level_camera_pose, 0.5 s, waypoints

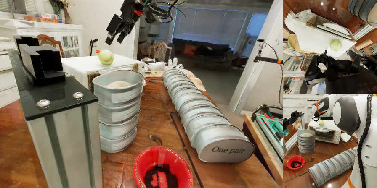R -104 66 576, -47 87 15, -31 0 -95, 88. Camera 363, 4 44 90, 100 -10 0
R474517394453587515469500405088

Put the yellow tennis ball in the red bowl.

R465532396453587515470500405084
